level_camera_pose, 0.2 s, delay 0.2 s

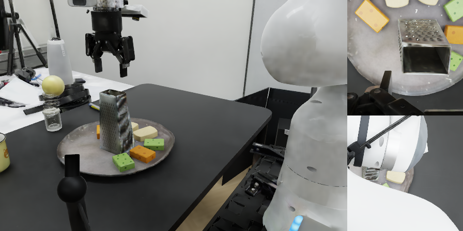R -168 194 725, 0 100 0, 85 0 -53, 88. Camera 427, 0 40 92, 100 -1 0
R458548431500600500585500447088

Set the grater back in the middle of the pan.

done
